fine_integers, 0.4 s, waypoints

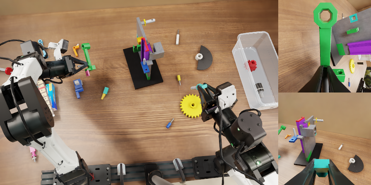R 218 -167 239, 93 34 -15, 35 -94 0, 18. L 399 229 116, 37 -78 -51, -20 -60 77, 7. Camera -41 47 891, 37 -2 -93, -8 -100 -1
21850,-16697,23938,-21827,-3909,-18844,1763,39872,22947,11639,21529,-75,5298,720

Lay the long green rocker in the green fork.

21850,-16680,23926,-21823,-3915,-18841,0,41895,8501,12855,17052,-93,3602,0
